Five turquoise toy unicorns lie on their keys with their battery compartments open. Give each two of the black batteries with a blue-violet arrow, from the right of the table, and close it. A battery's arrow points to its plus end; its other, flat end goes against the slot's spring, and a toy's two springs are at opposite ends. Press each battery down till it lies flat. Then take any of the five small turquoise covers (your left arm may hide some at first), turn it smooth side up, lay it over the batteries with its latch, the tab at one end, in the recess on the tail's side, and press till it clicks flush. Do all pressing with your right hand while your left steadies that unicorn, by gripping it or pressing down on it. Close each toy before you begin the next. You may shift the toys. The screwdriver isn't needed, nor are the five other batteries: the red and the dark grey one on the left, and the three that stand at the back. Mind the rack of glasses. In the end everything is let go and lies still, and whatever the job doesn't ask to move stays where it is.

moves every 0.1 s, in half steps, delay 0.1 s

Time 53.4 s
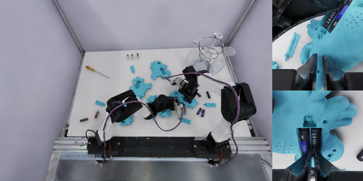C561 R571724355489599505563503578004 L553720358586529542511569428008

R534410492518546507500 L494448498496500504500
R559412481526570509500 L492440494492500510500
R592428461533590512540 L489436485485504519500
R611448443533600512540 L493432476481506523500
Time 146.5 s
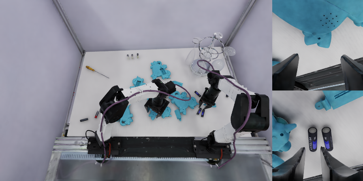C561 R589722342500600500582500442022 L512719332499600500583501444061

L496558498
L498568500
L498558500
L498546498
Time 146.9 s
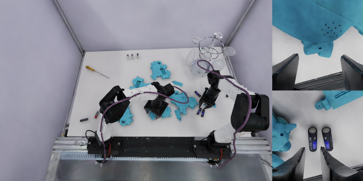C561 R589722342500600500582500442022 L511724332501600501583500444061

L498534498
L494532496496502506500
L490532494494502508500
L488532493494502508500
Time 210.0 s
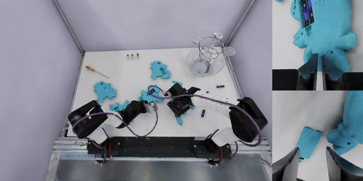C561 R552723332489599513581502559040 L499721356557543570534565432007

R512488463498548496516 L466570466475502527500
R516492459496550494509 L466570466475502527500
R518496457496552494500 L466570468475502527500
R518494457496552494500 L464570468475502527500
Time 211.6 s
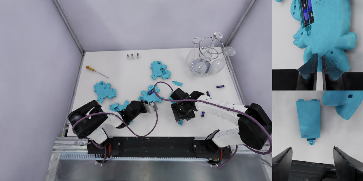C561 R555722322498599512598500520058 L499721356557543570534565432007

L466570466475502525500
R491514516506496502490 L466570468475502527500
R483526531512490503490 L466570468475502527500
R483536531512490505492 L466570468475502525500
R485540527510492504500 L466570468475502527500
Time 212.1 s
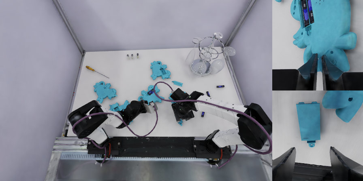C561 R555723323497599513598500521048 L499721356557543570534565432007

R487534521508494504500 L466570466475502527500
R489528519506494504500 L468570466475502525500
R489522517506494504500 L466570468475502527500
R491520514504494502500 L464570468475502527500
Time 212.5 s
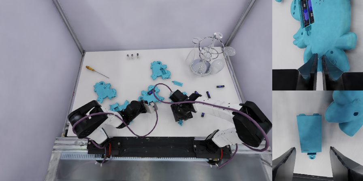C561 R554728324497599515598500522048 L499721356557543570534565432007

R491514512504494502500 L466570468475502527500
R493512512 L466570466475502527500
R494510510 L466570466475502525500
R494508510 L466570468475502525500
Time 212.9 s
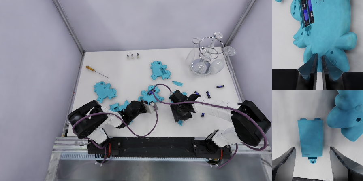C561 R554729325496599516597500522048 L499721356557543570534565432007

R494508508 L464570468475502527500
R494508508 L466570466475502527500
R496506508 L468570466475502525500
R498504506 L466570466475502527500
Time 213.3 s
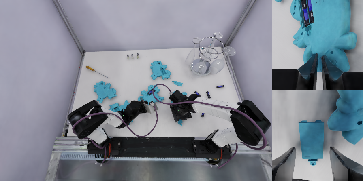C561 R553729325496598517597500524048 L499721356557543570534565432007

R498502504 L464570468475502527500
L466570468475502527500
L466570468475502527500
L466570466475502527500
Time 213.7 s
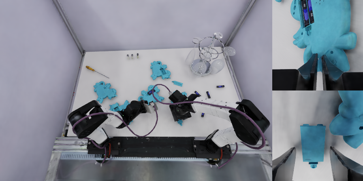C561 R553730326495598517597500525048 L499721356557543570534565432007

L466570468475502525500
R502500498498502500460 L464570468475502527500
R502500498498502500460 L466570468475502525500
R502500500498502500464 L466570466475502525500
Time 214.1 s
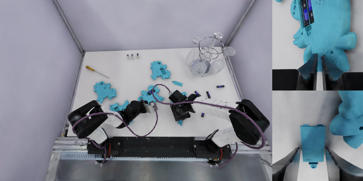C561 R553730326495598517597500525032 L499721356557543570534565432007

R502500498498502500473 L466570466475502525500
R500500498498502500473 L466570466475502527500
R500500498500502500473 L466570466475502527500
R508476490496504496490 L466570466475502525500
R515454483492508492490 L466570468475502527500
R502422500494528492490 L466570468475502527500
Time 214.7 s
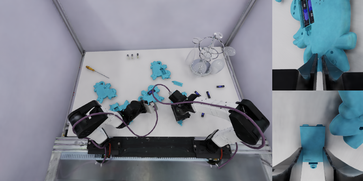C561 R553730325496599516597500525028 L499721356557543570534565432007

R481394525500550496490 L466570468475502527500
R443396573508572500490 L466570468475502527500
R423416600510588498490 L466570468475502527500
R413458614506596494490 L466570466475502527500
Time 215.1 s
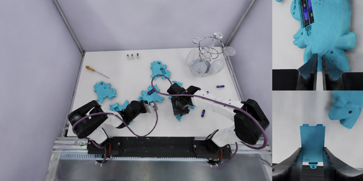C561 R548716331499599517600500505028 L499721356557543570534565432007

R412482616506600492490 L466570468475502527500
R416488618510600492490 L466570468475502527500
R416484618514600491490 L464570468475502525500
R419484612516592493490 L466570468475502525500
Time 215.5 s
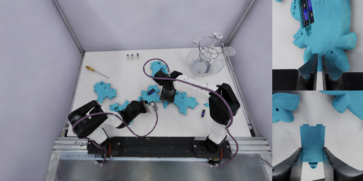C561 R531715351509598517593498462028 L499721356557543570534565432007

R427484602516584493490 L466570466475502527500
R442490581514568493490 L468570466475502527500
R449492565514554495490 L468570466475502525500
R466502542510540496490 L464570468475502527500
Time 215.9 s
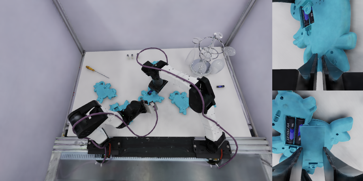C561 R517716370515597520572503431028 L499721356557543570534565432007

R473508527508528496490 L464570468475502527500
R487504511506518494490 L466570468475502527500
R494496502504510494490 L466570466475502525500
R500488496504506496490 L466570466475502525500
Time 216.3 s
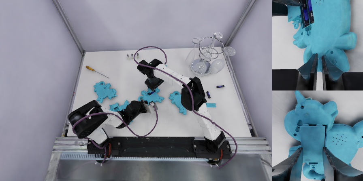C561 R513719375519596520562504422028 L499721356557543570534565432007

R500482498504504496490 L466570468475502527500
R500484498 L466570466475502527500
R500482498 L466570466475502525500
R500486498 L466570468475502525500
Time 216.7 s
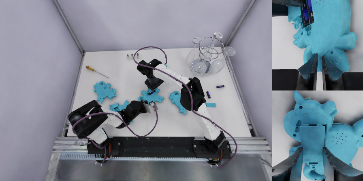C561 R513718375520596520561504421028 L499721356557543570534565432007

R500492496 L466570468475502527500
L466570466475502527500
L468570466475502527500
L466570468475502525500
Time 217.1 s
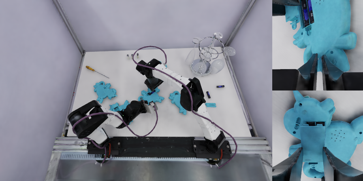C561 R513717374521595521561504420028 L499721356557543570534565432007

L464570468475502527500
L464570468475502527500
R498506500 L466570466475502525500
R496510498 L466570466475502525500
R494514494498498500490 L466570466475502527500
R494518492 L466570466475502527500
R494518494 L466570466475502527500
R496518494 L466570468475502527500
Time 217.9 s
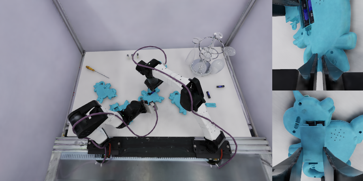C561 R513717374522595521561504421028 L499721356557543570534565432007

R498518496 L464570468475502527500
R498518496 L464570468475502527500
R498518496 L466570468475502527500
R498518496 L466570466475502527500
R500516496 L466570466475502525500
R500514496 L466570468475502527500
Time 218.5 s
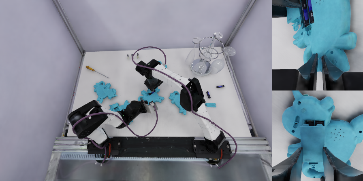C561 R512718373522595521561503421028 L499721356557543570534565432007

R498508498 L464570468475502527500
L466570466475502527500
L466570466475502527500
L466570466475502525500
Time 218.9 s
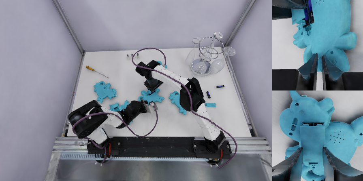C561 R513720373522595520561503421028 L499721356557543570534565432007

R498496498 L464570468475502527500
L464570468475502527500
L466570468475502527500
L466570466475502527500
R498496500 L466570466475502525500
R498496500 L466570468475502527500
R498496500 L466570468475502527500
R498496502 L466570466475502525500
R498496502 L466570466475502527500
R498496502 L466570468475502527500
R498496502 L466570468475502527500
R498496502 L464570468475502525500
R498496502 L466570468475502525500
R500508500498500498490 L466570466475502527500
R500520498496500496490 L468570466475502527500
R502532496494500492490 L468570466475502525500
R508542492492500490490 L464570468475502527500
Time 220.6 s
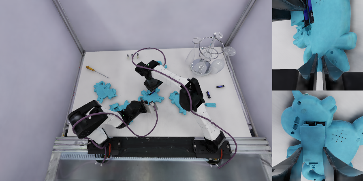C561 R512720374522596520561503421028 L499721356557543570534565432007

R508540490492500492490 L464570468475502527500
R508532490494500494490 L466570468475502527500
R508532490494500494490 L468570466475502525500
R508532490494500494490 L468570466475502525500
R508532490494500494490 L466570468475502525500
R510532490492500492490 L466570468475502527500
R510532490492500492490 L466570468475502525500
R508530490494500494490 L468570466475502525500
R508530492494500494490 L466570466475502525500
R508530492494500494490 L466570466475502525500
R510530490494500494490 L466570468475502525500
R506516494496500496514 L466570466475502525500
R504502496498500498510 L466570466475502525500
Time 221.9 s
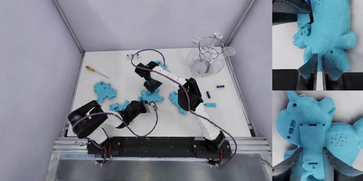C561 R512723373523596518561500421028 L499721356557543570534565432007

R502482500502500502509 L468570466475502525500
R500460502506500506500 L466570466475502525500
R498452506506500506500 L466570466475502527500
R498442510508498508500 L466570468475502527500
R498444510508498508495 L466570468475502525500
R498444508508498508500 L466570468475502525500
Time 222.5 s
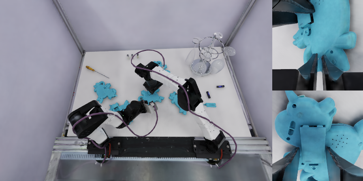C561 R512724373523596518561500421037 L499721356557543570534565432007

R498444508508498508500 L466570468475502525500
R498444510508498508500 L468570466475502525500
R498444508508498508500 L468570466475502525500
R498444508508498508500 L468570466475502525500
R498450508506498506477 L466570468475502527500
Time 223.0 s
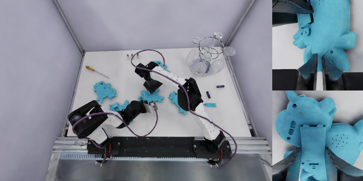C561 R511723373522596519561501421033 L499721356557543570534565432007

R500462506504498504477 L466570468475502527500
R504494502500498498484 L466570468475502525500
R512524493494498492500 L466570468475502525500
R514538491492500490500 L466570468475502525500
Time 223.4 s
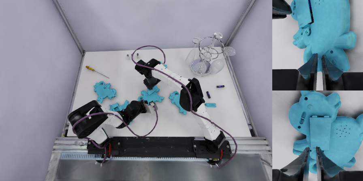C561 R510716375519596522562506421010 L499721356557543570534565432007

R514550491489500489500 L468570466475502525500
R515562489487500487500 L468570466475502525500
R517574487485500485500 L468570466475502525500
R521596481479500481500 L466570468475502525500
R525610475477500479500 L466570468475502527500
R529618469475500477500 L466570468475502525500
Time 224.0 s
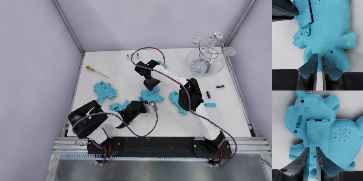C561 R511721374521596520562502421010 L499721356557543570534565432007

R530618464473500479500 L468570466475502525500
R532614466475500479500 L466570466475502525500
R530612466475500479500 L466570466475502525500
R532612466475500479500 L466570468475502525500
R532612466475500479500 L466570466475502525500
R532612466475500479500 L466570466475502525500
R532612466475500479500 L468570466475502525500
R532612466475500479500 L466570466475502525500
R532612466475500479500 L466570466475502525500
R540638456469500475500 L466570468475502525500
R547664446462500470500 L466570466475502527500
R547664446462500470500 L466570466475502527500
R547662446462500470500 L466570466475502525500
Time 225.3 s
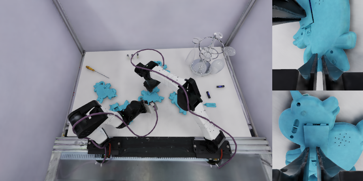C561 R511723374522596518562500421010 L499721356557543570535565432007

R540634454469500475500 L466570468475502525500
R532612462475500479500 L466570468475502525500
R534612462475500479500 L466570466475502525500
R534614462475500479500 L468570466475502525500
R534614462473500479500 L468570466475502525500
R534614462473500479500 L466570466475502525500
R534614462473500479500 L466570468475502525500
R534614462475500479500 L466570468475502527500
R532614462475500479500 L466570466475502525500
R534614462473500479500 L466570466475502525500
R527576471481500483500 L477540477483502519500
R521536481487500489500 L487512487491502512500
R515498489494500492500 L500482496496500504500
R508462498500500498500 L510458508504500498500
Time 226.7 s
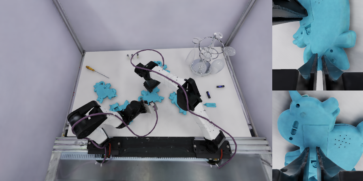C561 R511724374523596518562500421010 L499721355556544570534565432007

R510440494498496498500 L504446506498500502500
R508428494496494500500 L498434502496498504500
R521420483490476506500 L488428499486488503500
R537420476485462513500 L478440493474478501500
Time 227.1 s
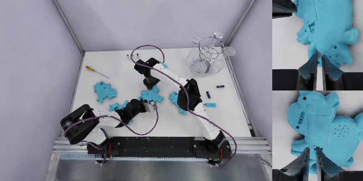C561 R510715375520596520563503423010 L498716355555546569533564431007

R564438465485450517526 L453458488458464502540
R584452466489446521526 L435466483448454503540
R600480463495438524518 L409470480440440497540
R597496467501430530500 L387472481436426493536
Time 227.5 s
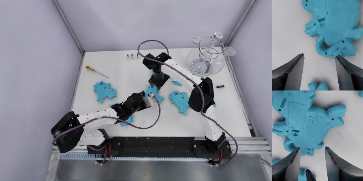C561 R521703367510598515577502437036 L495708354547557568545551427047

R604510461512418531500 L373484482433416489532
R614514456520408533500 L371490476431412487517
R626512462532402531500 L375494474433410483500
R635508473543398528500 L383492474435408481500
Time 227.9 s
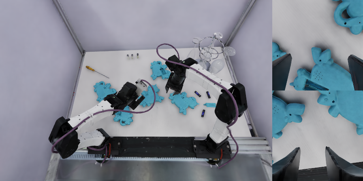C561 R543701357491598516593514465036 L477705355522574564576528441081

R639508511557398521500 L391498475439406479500
R640510539565396513500 L395502477441404477500
R638514579576400502500 L403516485449404476500
R633518606584402492500 L411528490455404478500
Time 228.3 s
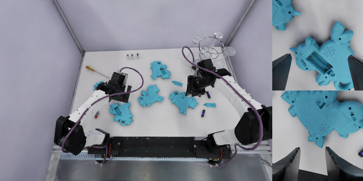C561 R569700355474591532596526507036 L459706355502589546598508481081

R613544603581414484500 L440538493463420482500
R593564594581424480500 L462542496469432485500
R553584563561442483500 L486538495479458489500
R524586543547458488500 L496534496488476493500
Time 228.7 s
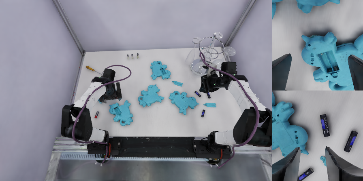C561 R589705365467580550590510543036 L448715354491596526598503522081

R503582528528472495500 L500516498496488494500
R495582514516482499500 L500506498500494496500
R495562512508488502500 L498500496
R494544510506492504500 L498496496
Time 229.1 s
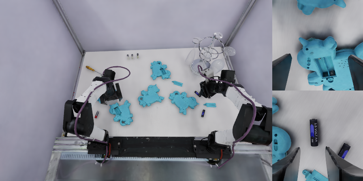C561 R591716366464576554584501555036 L448718354492597522596502528081

R495524512506494504500 L496496494
R494520510504496506500 L496496494
R494522506502496506500 L496496494
R494524502500496506500 L498496494
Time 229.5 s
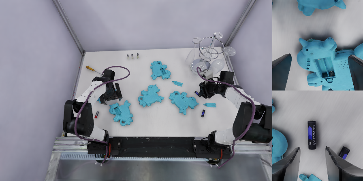C561 R591717367464575556583499556036 L448718355492597522595501530081

R494522500500496506500 L500496494
R496514500 L500496494
R498504502 L500496494
R500498504 L500496496
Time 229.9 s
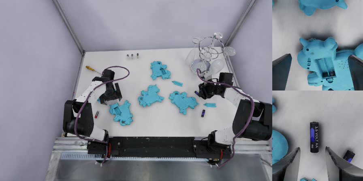C561 R591720367461574555582501557036 L448718354492597522595501530081

L500496498
hold
hold
hold
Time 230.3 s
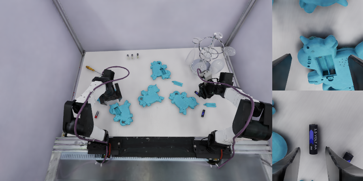C561 R590720368460573556582500558036 L448718354493597521595501530081

hold
L502510496
L504520490504500502500
L504534490
L506540500
L505540514506500500500
